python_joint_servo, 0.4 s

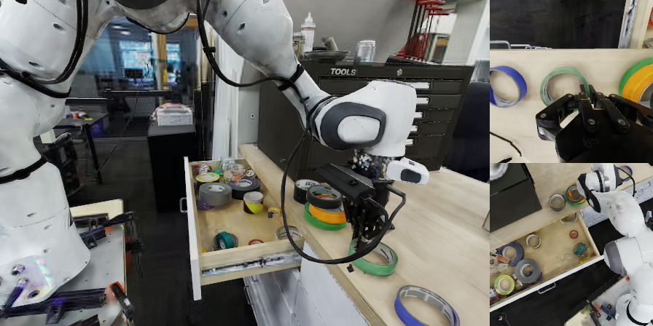R joints -16 38 -8 -96 5 135 -13, 621 -274 22, -2 -3 -100, 22 97 -3, 9. Camera 181 -546 380, 43 83 -36, 89 -45 2
arm.servo_j([-0.285, 0.671, -0.139, -1.676, 0.081, 2.351, -0.231])
arm.gripper.move(0.009)

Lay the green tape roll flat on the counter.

arm.servo_j([-0.306, 0.668, -0.120, -1.680, 0.105, 2.358, -0.269])
arm.gripper.move(0.000)
